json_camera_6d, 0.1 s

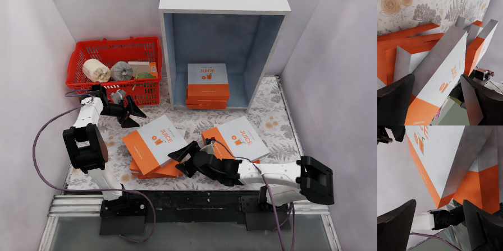R -53 140 846, -67 -25 70, 35 72 60, 68. L -223 -27 951, 75 9 66, 58 -58 -57, 68. Camera 962, 0 -52 -86
{"right": {"position": [-0.053, 0.140, 0.846], "rotation": [0.654, -0.646, 0.392, 0.354, 0.720, 0.596], "gripper": 0.068}, "left": {"position": [-0.223, -0.027, 0.951], "rotation": [-0.331, -0.807, 0.489, 0.578, -0.583, -0.571], "gripper": 0.068}}

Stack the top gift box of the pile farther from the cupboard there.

{"right": {"position": [-0.054, 0.138, 0.846], "rotation": [0.656, -0.645, 0.392, 0.351, 0.721, 0.597], "gripper": 0.068}, "left": {"position": [-0.223, -0.027, 0.951], "rotation": [-0.331, -0.807, 0.489, 0.578, -0.583, -0.571], "gripper": 0.068}}
